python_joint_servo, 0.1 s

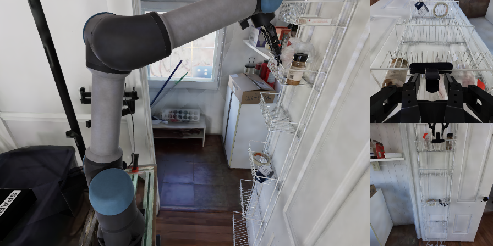R joints -153 -77 61 -101 -111 216, 572 350 529, 53 -13 -84, 23 97 0, 40. Camera 167 -381 672, 8 85 -53, 100 -8 2
arm.servo_j([-2.663, -1.336, 1.072, -1.766, -1.934, 3.766])
arm.gripper.move(0.040)

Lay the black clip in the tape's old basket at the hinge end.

arm.gripper.move(0.036)
